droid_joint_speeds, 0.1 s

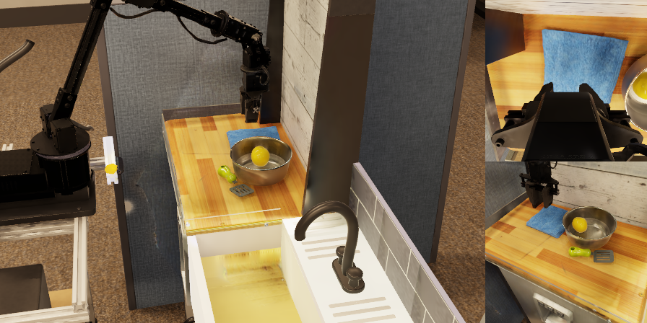R joints 19 26 2 2 61 17, 357 124 63, 0 2 -100, 3 -100 -2, 27. Camera 108 -1022 673, 17 83 -53, 98 -20 0

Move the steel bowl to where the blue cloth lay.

[-0.96, -0.17, 0.42, 0.37, -0.09, -1.11, 0.43]
